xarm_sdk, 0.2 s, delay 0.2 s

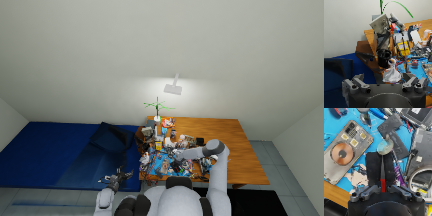R 395 -109 22, -1 0 -100, 48 -88 0, 9. L 305 325 261, 79 -23 -56, -28 -96 -1, 90. Camera -48 72 1364, 69 -1 -72, 3 -100 3
right.set_servo_cartesian([395.1, -109.2, 22.2, -180.0, 0.5, 28.7])
right.set_gripper_position(89)
left.set_servo_cartesian([304.9, 325.2, 261.3, -178.9, -55.7, -17.4])
left.set_gripper_position(850)

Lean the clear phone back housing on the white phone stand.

right.set_servo_cartesian([396.1, -108.1, 20.0, -180.0, 0.6, 28.8])
right.set_gripper_position(245)
